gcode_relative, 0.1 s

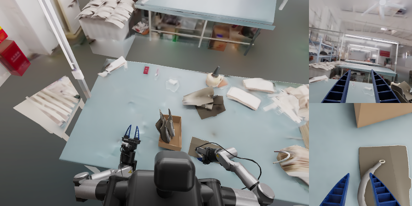R 308 -294 96, 24 37 -90, 94 -33 12, 39. L 393 194 370, 88 -15 46, -24 -96 16, 40. Camera -89 46 1387, 56 2 -83, 4 -100 1

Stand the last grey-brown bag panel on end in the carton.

T1 G91 G1 X-5.5 Y-15.1 Z1.0 A-3.9 B0.0 C0.7 S40.0
T2 G91 G1 X0.0 Y0.0 Z0.0 A0.0 B0.0 C0.0 S40.4
